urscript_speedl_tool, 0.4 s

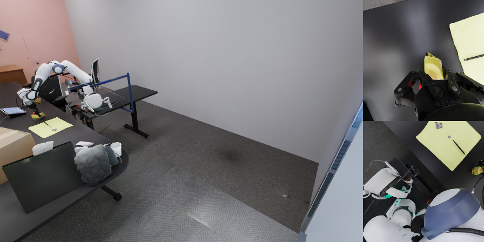R -1692 1001 1997, 20 97 14, 60 -1 -80, 54. Camera 1024, 0 47 88, 100 0 0

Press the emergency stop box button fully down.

speedl(in_tool([0.020, 0.000, -0.083, 0.00, -0.02, 0.00]), a=5)
rq_move(30)
